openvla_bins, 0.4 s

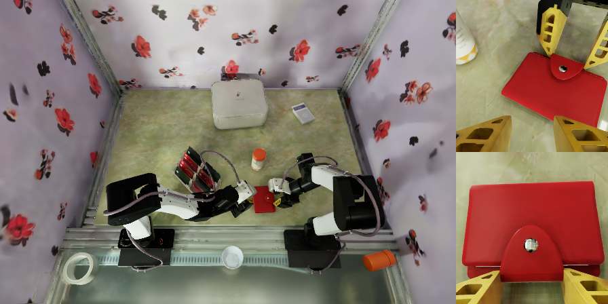R 189 181 995, -63 45 63, -7 -84 54, 42. L 77 170 954, 72 -9 69, 50 76 -42, 31. Camera 977, 0 -50 -87

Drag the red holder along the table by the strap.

129 128 128 127 128 128 85 128 128 128 128 128 128 82
